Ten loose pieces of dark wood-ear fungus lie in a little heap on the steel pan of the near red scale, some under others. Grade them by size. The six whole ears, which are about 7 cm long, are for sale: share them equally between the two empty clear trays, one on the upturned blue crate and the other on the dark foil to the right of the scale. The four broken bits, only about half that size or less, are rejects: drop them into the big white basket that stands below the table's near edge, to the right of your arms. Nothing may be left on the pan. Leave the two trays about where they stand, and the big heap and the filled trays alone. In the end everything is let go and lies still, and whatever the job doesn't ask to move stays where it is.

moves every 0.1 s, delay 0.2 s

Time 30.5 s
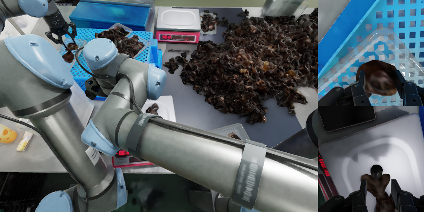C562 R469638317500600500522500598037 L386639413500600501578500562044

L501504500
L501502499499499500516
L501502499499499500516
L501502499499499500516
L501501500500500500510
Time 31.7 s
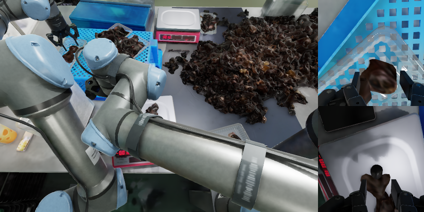C562 R469638317500600500522500598037 L386640413500600500578500563060

R501539500500486500500 L502443492
R501538500500490499500 L512439472
R500530500500495499500 L520446455
R500520500 L530464437
R500518500 L534474434
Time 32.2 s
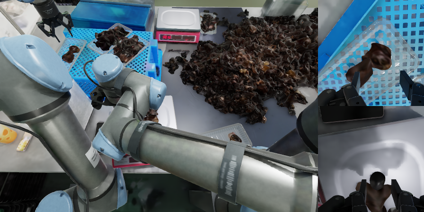C562 R470651317500600500507500600037 L390620404500600500578500563060

R500513500 L537487430
R501511500 L537489430
R501506500 L537495430
R501503501 L538496430
R500501501500500500463 L535498435
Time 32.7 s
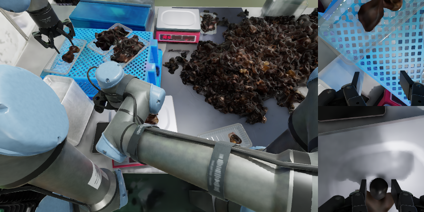C562 R470656317500600500507500600037 L405613373500600500578500563060

R500501501500500500463 L533498439
R500501501500500500463 L523498456
R500501501499500500476 L517499468
R501498500499500500479 L507499486
R500495500500501500479 L504500493
